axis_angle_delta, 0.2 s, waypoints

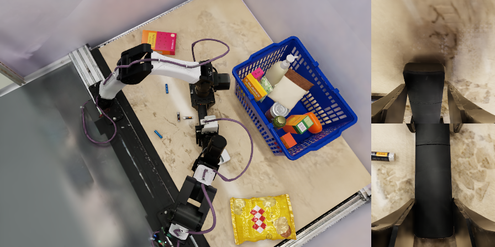R 305 -11 19, 35 80 -48, 92 -40 0, 38. L 345 78 21, -1 1 -100, 92 -39 -1, 41. Camera 104 -206 1184, 12 21 -97, 86 -51 -1

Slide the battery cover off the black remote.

right position: 0.0 0.0 0.0; rotation: 0.58 -0.81 -0.06 0.1; gripper: 0.0
left position: -0.1 0.0 0.1; gripper: 0.0
